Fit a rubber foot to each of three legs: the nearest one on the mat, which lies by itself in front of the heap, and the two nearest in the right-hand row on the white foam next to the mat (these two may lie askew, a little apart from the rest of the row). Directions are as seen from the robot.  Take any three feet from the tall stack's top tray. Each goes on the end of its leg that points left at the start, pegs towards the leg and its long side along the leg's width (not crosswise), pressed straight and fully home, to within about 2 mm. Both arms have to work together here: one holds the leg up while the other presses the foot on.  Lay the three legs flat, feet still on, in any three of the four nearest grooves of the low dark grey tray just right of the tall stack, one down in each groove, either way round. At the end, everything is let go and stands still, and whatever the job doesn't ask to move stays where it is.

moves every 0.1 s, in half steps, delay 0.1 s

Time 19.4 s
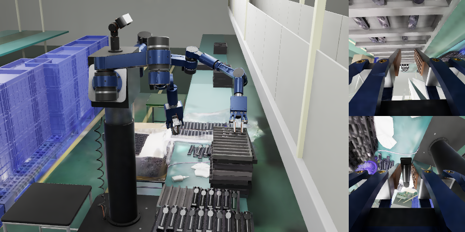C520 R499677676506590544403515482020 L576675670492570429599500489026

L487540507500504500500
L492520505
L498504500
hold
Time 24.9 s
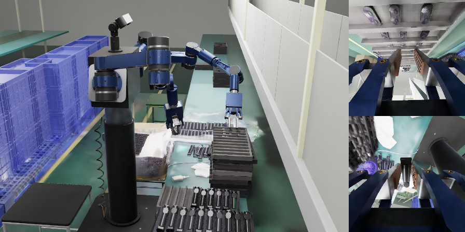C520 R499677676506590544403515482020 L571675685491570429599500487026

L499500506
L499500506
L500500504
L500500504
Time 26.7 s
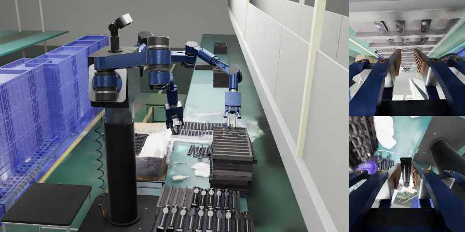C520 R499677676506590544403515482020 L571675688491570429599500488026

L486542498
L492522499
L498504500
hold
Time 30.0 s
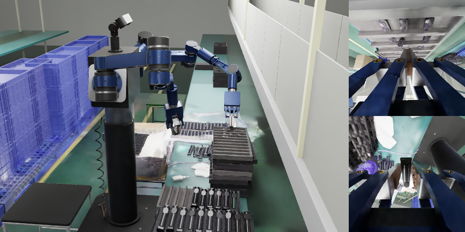C520 R499677676506590544403515482020 L570674688491570429599500487000

hold
L500500500500500500527
L500500500500500500527
L500500500500500500522
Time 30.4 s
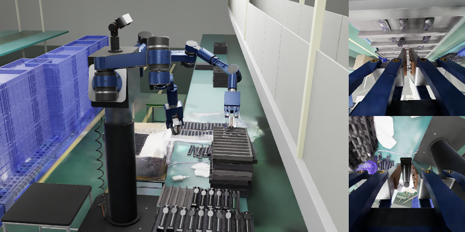C520 R499677676506590544403515482020 L570674688491570429599500487013

L500500500500500500506
hold
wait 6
L508500499
L526502495
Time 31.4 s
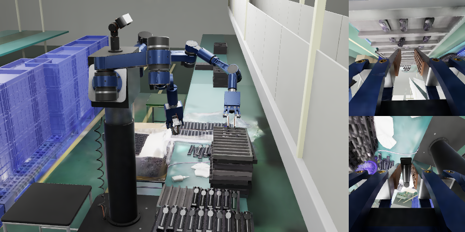C520 R499677676506590544403515482020 L570674689491570429599500487026

L541504490
L547504489
L543502491
L525500491
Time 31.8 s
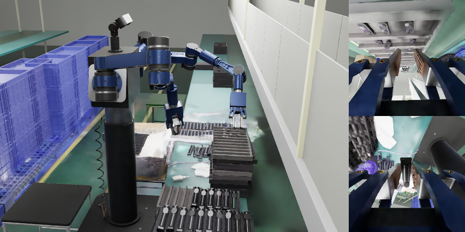C520 R499677676506590544403515482020 L578675688491570430599500487026

L510498495
hold
hold
hold
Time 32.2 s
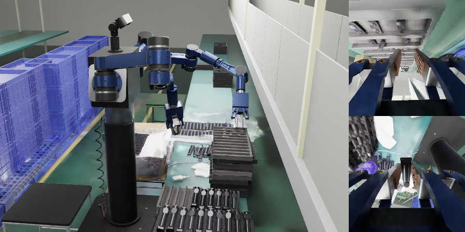C520 R499677676506590544403515482020 L580675687491570430599500488026

hold
L500514500
L500538502
L498542502
L498522500
L498506500
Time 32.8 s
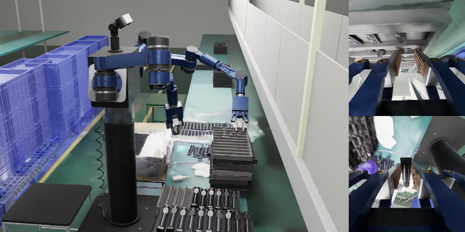C520 R499677676506590544403515482020 L580681687491570430599500487026

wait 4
L500502502
L500502502
L500502502
L500502500
L500504498
hold
L500500500
hold
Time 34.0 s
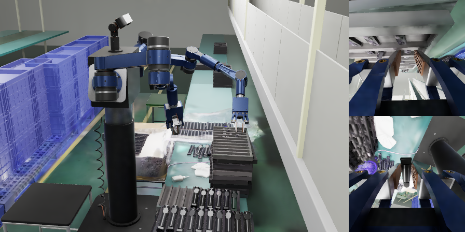C520 R499677676506590544403515482020 L580681687491570429599500487027

L500498502
hold
L500500502500500500495
L500500504500500500495
L500498504500500500489
L500500502500500500489
L500500500500500500490
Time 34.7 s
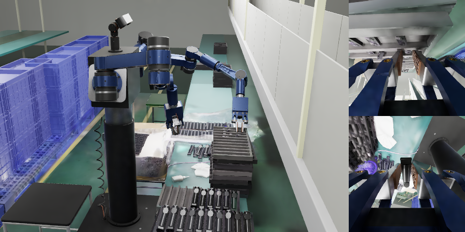C520 R499677676506590544403515482020 L580681687491570429599500487017

L500500500500500500493
L500500500500500500494
L500500500500500500494
L500500500500500500495
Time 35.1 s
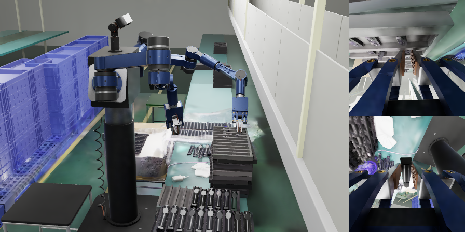C520 R499677676506590544403515482020 L580681687491570429599500487011

L502500500500500500495
L500500500500500500505
hold
hold
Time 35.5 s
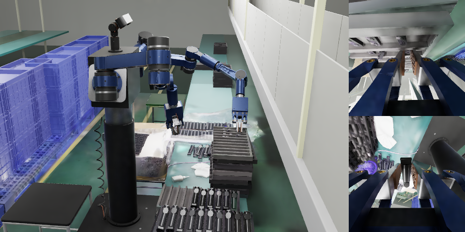C520 R499677676506590544403515482020 L580681687491570429599500487011

L502496500
L502492498
L500494498
L500496500
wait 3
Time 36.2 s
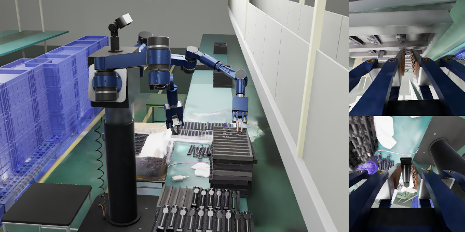C520 R499677676506590544403515482020 L580681687491570429599500487011

hold
L498492500
L496482500
L498474500
L502468500
L502480500
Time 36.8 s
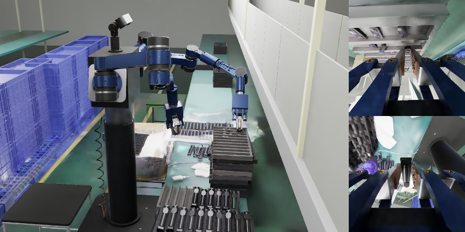C520 R499677676506590544403515482020 L580677687491570429599500487011

L500496500
hold
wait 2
L494498501502502502500
L476496501505502506500
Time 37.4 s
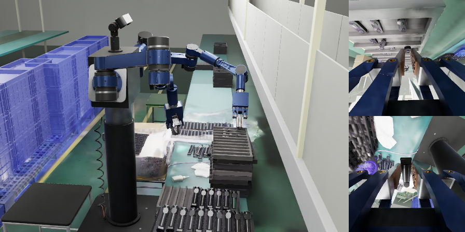C520 R499677676506590544403515482020 L580675687490570430599500487011

L452496503505502512500
L435492509510502517500
L419490517514500521500
L404488524518502522500
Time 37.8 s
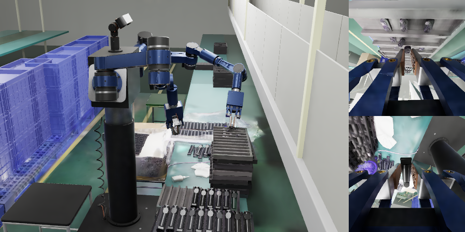C520 R499677676506590544403515482020 L568674689482573434598512487011

L391490536523502524500
L392488546527500523500
L391490556530498521500
L394490564532496517500
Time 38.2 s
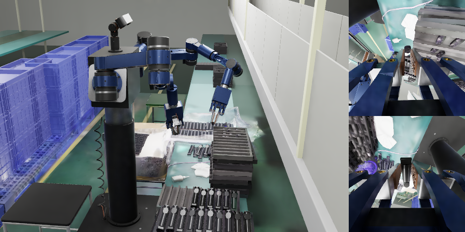C520 R499677676506590544403515482020 L544672698468580449594533492011

L401492571534496515500
L409494574535496510500
L422494577533494507500
L435494573528494503500
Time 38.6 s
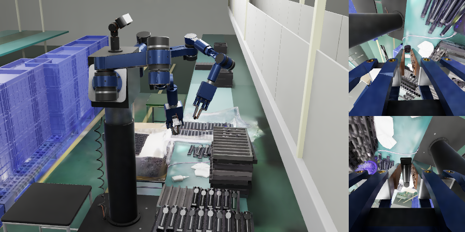C520 R499677676506590544403515482020 L523670713461587470590543506011

L447496566526494501500
L460496555522494500500
L472496541516496498500
L484498522508498499500
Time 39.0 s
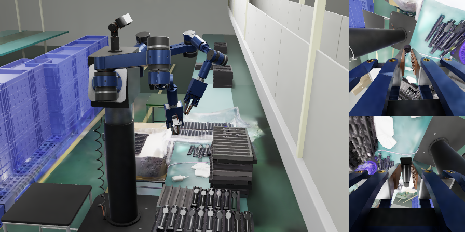C520 R499677676506590544403515482020 L512669727461591485589541518011

L495500507
hold
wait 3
R511494507499492492490
R539476524497476472490
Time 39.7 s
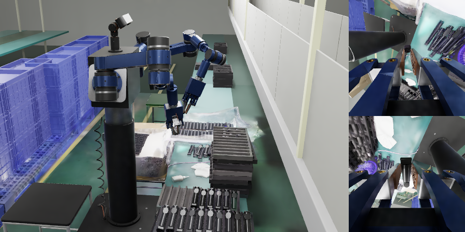C520 R499677677506590544403516481020 L511669729461591487589541520011

R569450547495456450490
R588422567489440433490
R593400583484436421490
R582384594481436420490
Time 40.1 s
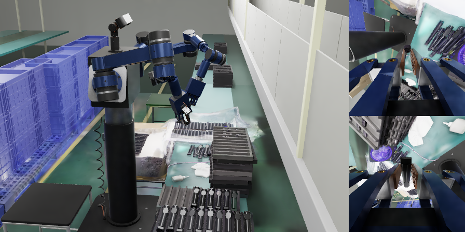C520 R515664687527585544431549447020 L511669729461591487589541520011

R562386592482444425490
R540402576485456439490
R519438546490474463490
R506476517497492488490
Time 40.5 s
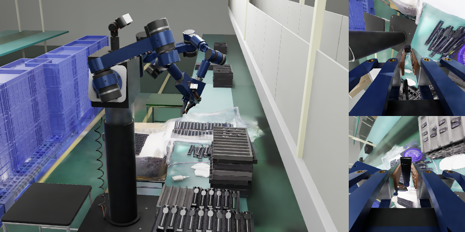C520 R528643704550572549485563423020 L511669729461591487589541520011

R500496504
hold
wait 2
L503494494
L507488487
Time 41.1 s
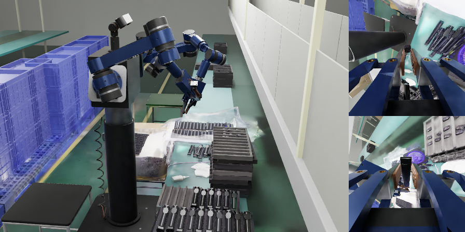C520 R529641705551570549489562423020 L511669729461591487589541520011

L511486487
L509488489
L505494493
hold
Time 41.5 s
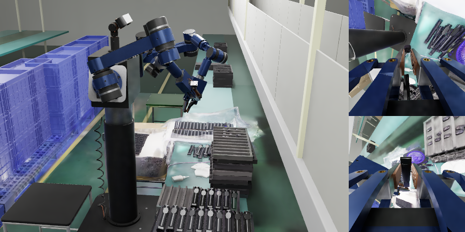C520 R529641705551570549489562423020 L513667727462591487589540520011

hold
hold
L504492496
L507486489
L510484485
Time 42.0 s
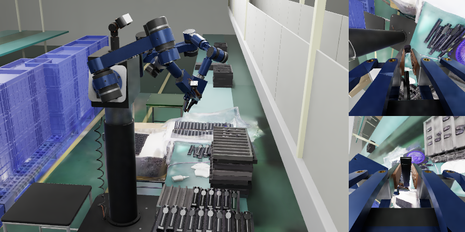C520 R529641705551570549489562423020 L513665726461591487589540520011

L512484485
L510484485
L510484485
L509486487
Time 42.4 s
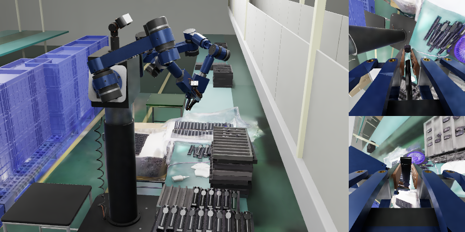C520 R529641705551570549489562422020 L516662723461591487589540520011

L507490489
L505492491
L504494496
hold
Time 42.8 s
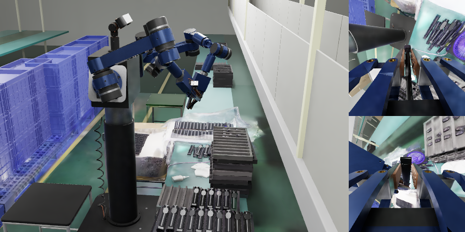C520 R529641705551570549489562423020 L517660721461591488589540520011

hold
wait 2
L502496496
L503494494
L505494493
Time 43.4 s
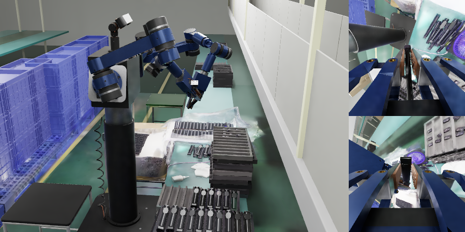C520 R529640705552570549490562422020 L517659720461591488589540520011

L504494496
L504494496
L503494494
L502498496
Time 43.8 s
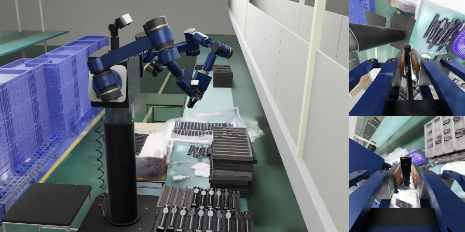C520 R530640705552570549490562422020 L518658720461591488589540519011

hold
hold
hold
L500500500500500500525
L500500500500500500525
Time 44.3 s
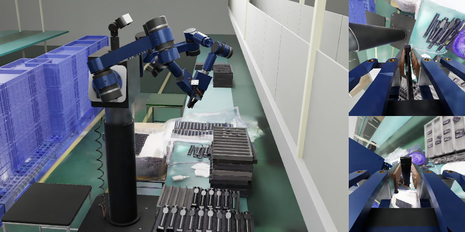C520 R529640705552570549490562422020 L518658719461591488589540519014

L502496502500500500518
L504494502
L510482503
L515468506
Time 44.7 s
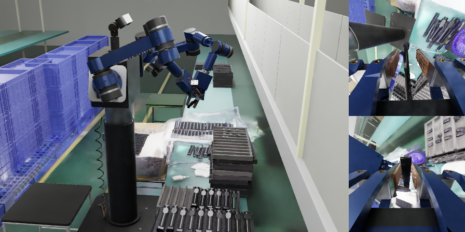C520 R529640705552570549490562423020 L519657719461591487589540520035

L519456506
L523450506
L514470502
L502494500
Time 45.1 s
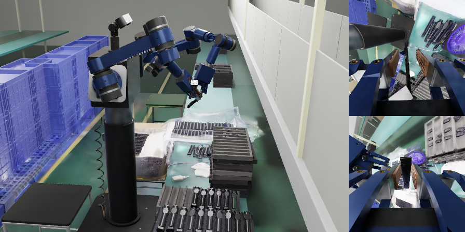C520 R529640705552570549490562423020 L523648720461591488589540520035

hold
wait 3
R503506492498502502490
R515526468497508510490
R525552437498514522490
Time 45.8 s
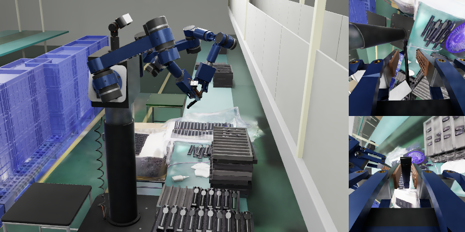C520 R529642704550571548487562422020 L523647720462592487589540520035

R530576404499520532490
R527598376498526540490
R515614356501530548490
R499622339506536554490
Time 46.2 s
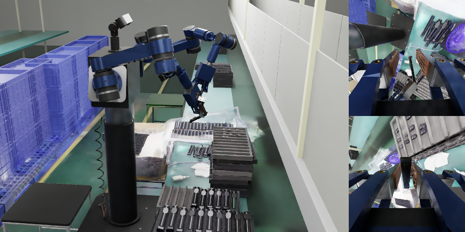C520 R534660682536584540460553426020 L523647720462592487589540520035

R482622327508542555490
R461620321510544555490
R443610325511546551490
R433596328513550547490
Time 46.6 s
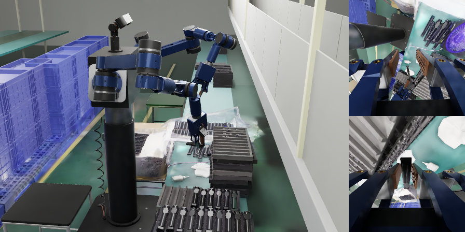C520 R527686646511591540422533446020 L523647720462592487589540520035

R428582331512552541490
R426566337510554535490
R432548348507552527490
R437536358504548520490
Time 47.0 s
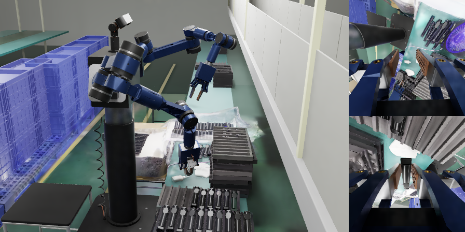C520 R511701613501588547402510483020 L523647720462592487589540520035

R442526373501542514490
R453516396499534510490
R467510421497524506490
R479504456498514504490
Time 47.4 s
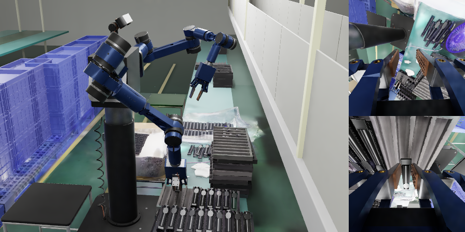C520 R500706589506588547401501511020 L523647720462592487589540520035

R492502483
R500500496
hold
hold
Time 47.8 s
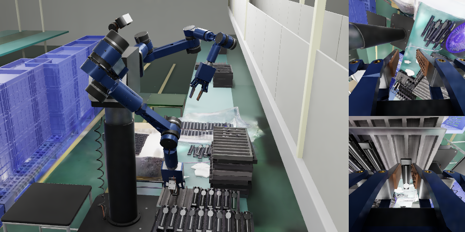C520 R499706585507588546401500515020 L523647720462592487589540520035

hold
R507516493
R520544482
R518550482
R507526493
R500506500
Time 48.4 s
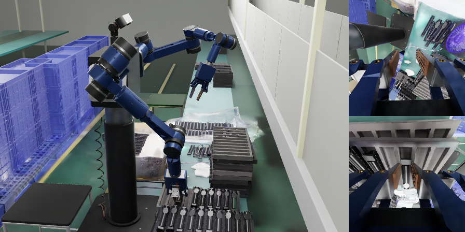C520 R502713582507588546401500515020 L523647720462592487589540520035

hold
hold
hold
R500498502500498500523
R500498502500498500522
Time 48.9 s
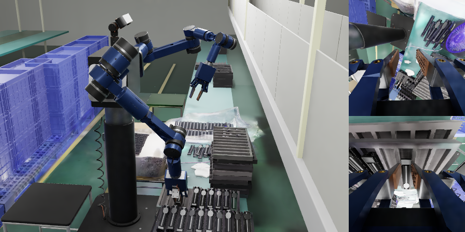C520 R502714582507588546401500515021 L523647720462592487589540520035

R502498500500500500520
R500498500500500500505
R498486500
R498474500
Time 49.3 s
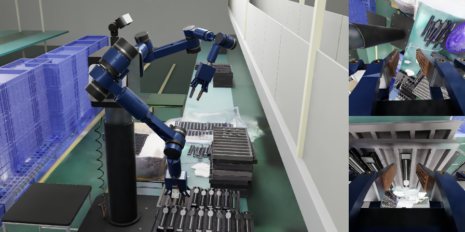C520 R502713582507588546401500515040 L523647720462592487589540520035

R498448500
R496426500
R482432504
R465444512
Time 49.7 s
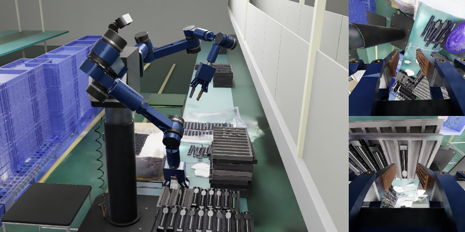C520 R500702583506588546401499515040 L523647720462592487589540520035

R477470507
R496492500
hold
hold
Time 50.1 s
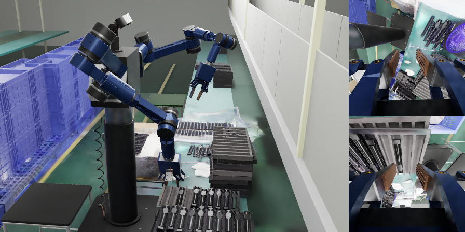C520 R496697584506588546401499515040 L523647720462592487589540520035

hold
L505510508
L519538526500496496500
L534574551501494492500
L541608580503496490500
L538636609503496488500
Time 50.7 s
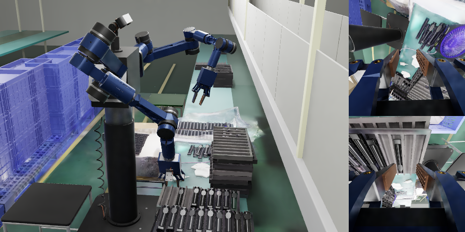C520 R496697584506588546401499515040 L529659728466593487591536522035

L528652634504498483500
L513660656506502483500
L490658672508506483500
L465644679510508481500
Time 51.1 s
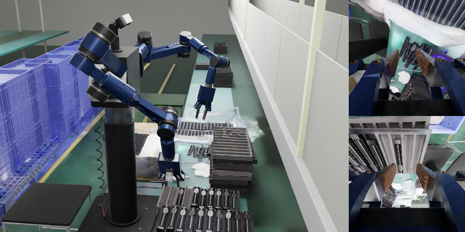C520 R496697584506588546401499515040 L534692757480597490595522521035

L443624679510514481500
L419600665508520485500
L403576643507522487500
L396550620505524489500
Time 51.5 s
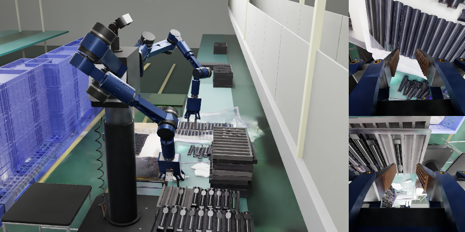C520 R496697584506588546401499515040 L522716792493600497599507509035

L398530597505524491500
L405514572503522494500
L419502549502520498500
L437498531500516500500
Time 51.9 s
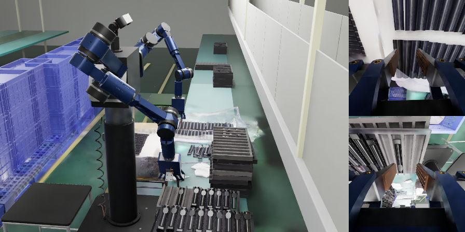C520 R496697584506588546401499515040 L502722810500600499600500491035

L464498518500508500500
L487498507
hold
hold
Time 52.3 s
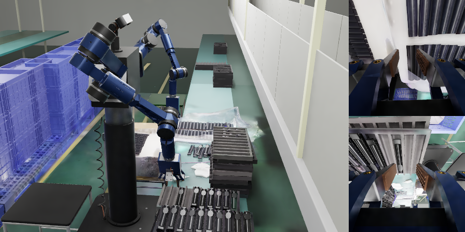C520 R496697584506588546401499515040 L495722813500600499599500485035

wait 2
L498510496
L497530488500494500500
L496542478500490500500
L496534478500494500500
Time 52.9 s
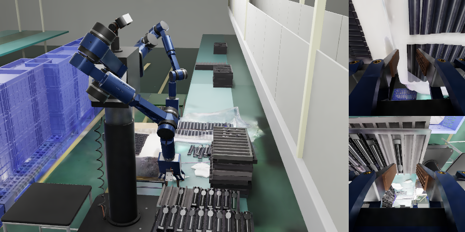C520 R496697584506588546401499515040 L495725812500600499599500489035

L497516488
L498504498
hold
hold
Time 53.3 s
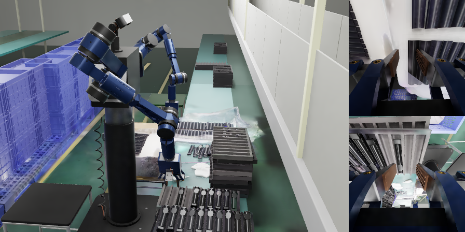C520 R496697584506588546401499515040 L494729810500600499599500490035

hold
L502500498
L504500498
hold
L500502500
L498504500
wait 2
L500502500
L500504500
hold
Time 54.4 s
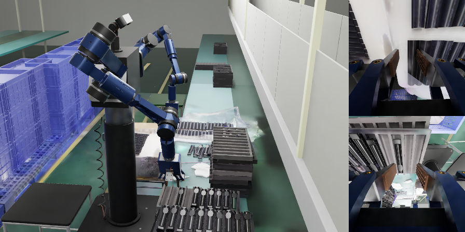C520 R496697584506588546401499515040 L494729810500600499599500490035

hold
L500502498
L500504498
hold
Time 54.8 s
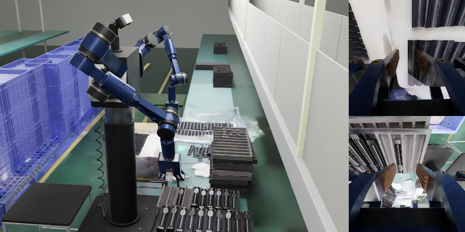C520 R496697584506588546401499515040 L494730809500600499599500490035

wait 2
L500498500
L500496500
hold
L488500501
L466500502
L462498500
